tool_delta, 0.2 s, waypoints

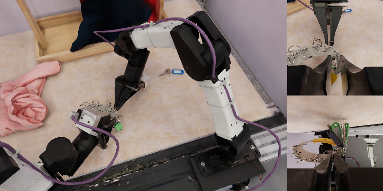R -88 646 355, -33 72 -61, 88 1 -47, 6. L -108 629 296, 52 6 85, 85 -2 -52, 17. Camera 724, -1 85 52, 100 1 0

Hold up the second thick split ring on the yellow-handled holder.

R495499501500496501494 L499491502506500502500
